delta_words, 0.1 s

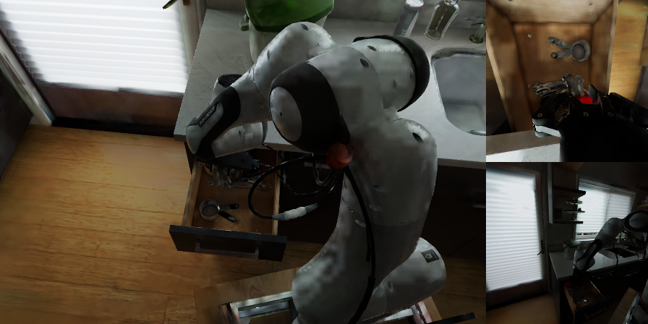R -63 934 582, -12 99 -8, -98 -10 16, 45. Camera 881, 0 84 55, 100 -1 0

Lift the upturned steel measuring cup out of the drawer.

R right 10 up 15 near 18 tipnear 2 cw 13 tipleft 5 close 1
